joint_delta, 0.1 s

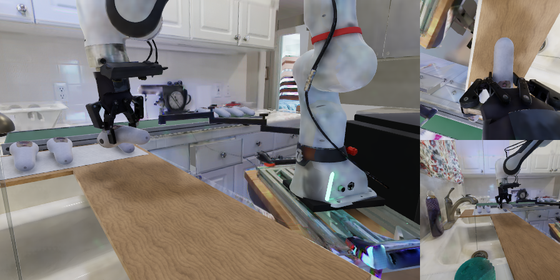R joints -4 5 0 -126 -4 127 46, 515 -52 103, -10 -5 -99, 74 66 -11, 58. Camera 400 591 237, -16 -96 -22, -99 17 0

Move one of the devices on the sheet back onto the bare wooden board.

R501539500490497547507460
